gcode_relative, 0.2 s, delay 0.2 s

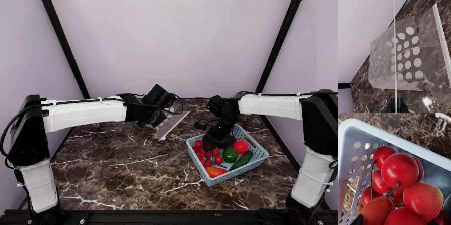R 263 -159 81, -11 34 -93, 66 -68 -32, 63. L 367 77 206, 81 -2 -58, -47 -62 -63, 1. Camera -180 8 658, 77 1 -64, 0 -100 -1

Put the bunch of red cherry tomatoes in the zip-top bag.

T1 G91 G1 X5.7 Y2.9 Z40.1 A0.3 B0.1 C-0.7 S51.7
T2 G91 G1 X0.0 Y0.0 Z0.0 A0.0 B0.0 C0.0 S0.0
